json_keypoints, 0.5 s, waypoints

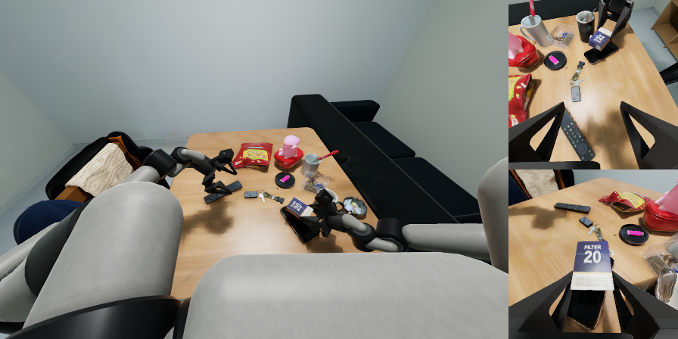R 362 -129 87, 56 63 -54, 75 -66 1, 57. L 443 141 169, -7 -72 -69, -99 11 -1, 89. Base. Camera 67 60 615, 70 0 -71, -1 -100 -1
{"right": {"points": [294.9, -204.4, 151.2, 333.5, -103.3, 86.6, 391.1, -154.2, 87.2]}, "left": {"points": [451.3, 227.4, 251.9, 388.3, 147.4, 168.1, 496.9, 135.1, 169.6]}, "base": [0.0, 0.0, 0.000]}

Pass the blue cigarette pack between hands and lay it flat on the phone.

{"right": {"points": [283.0, -207.9, 138.2, 342.1, -123.8, 73.6, 367.8, -149.9, 73.4]}, "left": {"points": [449.5, 227.6, 249.8, 384.8, 147.9, 166.8, 493.8, 134.8, 167.1]}}
